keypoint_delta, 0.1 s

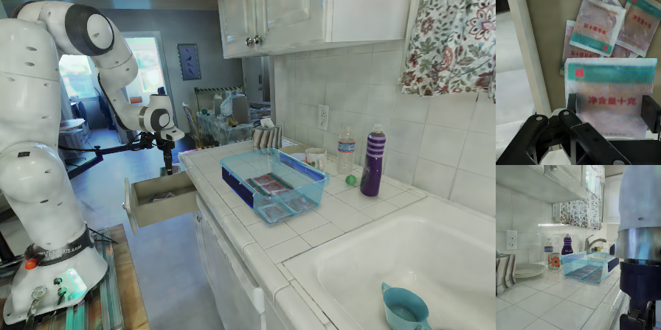R -395 428 1032, -10 99 8, -29 -10 95, 65. Camera 438, -3 38 92, 100 7 0

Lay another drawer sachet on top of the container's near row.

R514455495511500515484500481
